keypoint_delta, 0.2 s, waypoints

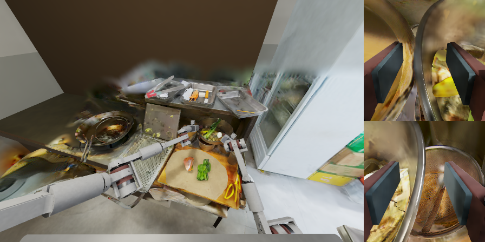R 345 650 622, 40 55 73, 72 30 -62, 43. L 126 647 744, 41 54 74, 91 -31 -27, 43. Base. Head 0 38. Camera 787, 0 62 78, 100 0 0

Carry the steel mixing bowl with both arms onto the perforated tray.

R500503501497498504503500498 L500504501504498498495501500 B500500500 E500499
